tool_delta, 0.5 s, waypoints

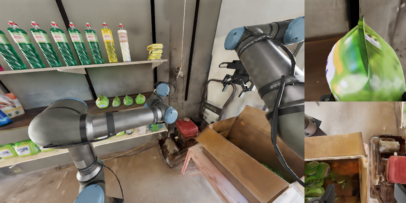R 458 213 478, -23 97 -2, -30 -5 95, 87. L 50 307 746, 0 48 88, 100 0 0, 74. Camera 761, -3 43 90, 100 7 0

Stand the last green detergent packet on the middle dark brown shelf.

R500500500500500500501 L516440503515506492462
